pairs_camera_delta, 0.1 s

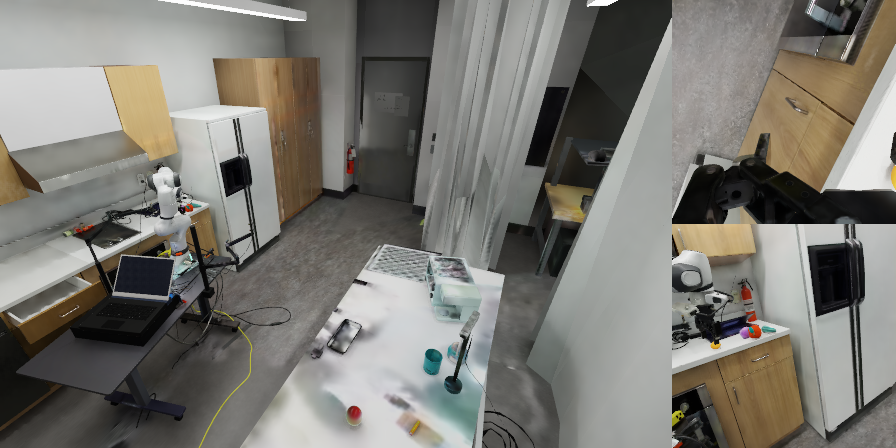R -1403 -71 2765, -22 86 46, -97 -21 -7, 88. Camera 1543, 0 -88 -48

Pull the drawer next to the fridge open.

position x=+23 y=-2 z=+43 rotation rx=+0.7 ry=+2.7 rz=+3.3 grip=+1
